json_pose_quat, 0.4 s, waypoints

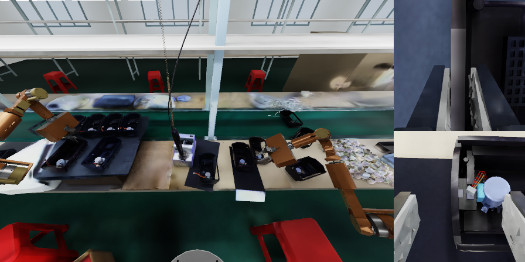R 614 -345 156, 8 67 -74, 100 -6 5, 34. L 710 720 193, -4 -20 -98, -100 -1 4, 6. Base. Camera 208 -1 741, 73 1 -69, 0 -100 0
{"right": {"position": [0.614, -0.345, 0.156], "rotation": [0.228, -0.673, -0.646, -0.278], "gripper": 0.034}, "left": {"position": [0.710, 0.720, 0.193], "rotation": [0.084, 0.709, -0.697, 0.056], "gripper": 0.006}, "base": [0.000, 0.000, 0.000]}

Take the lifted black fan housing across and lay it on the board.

{"right": {"position": [0.614, -0.344, 0.156], "rotation": [0.228, -0.673, -0.646, -0.279]}, "left": {"position": [0.707, 0.721, 0.219], "rotation": [0.088, 0.707, -0.700, 0.057], "gripper": 0.034}}
